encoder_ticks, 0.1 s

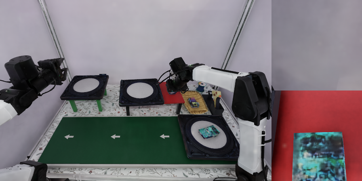R joints 26 114 98 -40 10 17, 471 -197 164, 57 9 -82, 12 -99 -2, 49. L joints -11 56 54 0 -3 -91, 351 338 396, 99 -14 -2, 2 0 100, 41. Camera -200 -4 667, 80 3 -60, 2 -100 -2
2344,3346,3162,1590,2158,2237,49,1928,2682,2665,2046,2011,1016,41

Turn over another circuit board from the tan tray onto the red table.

2344,3354,3139,1629,2204,2260,42,1943,2700,2694,2036,1980,1016,41
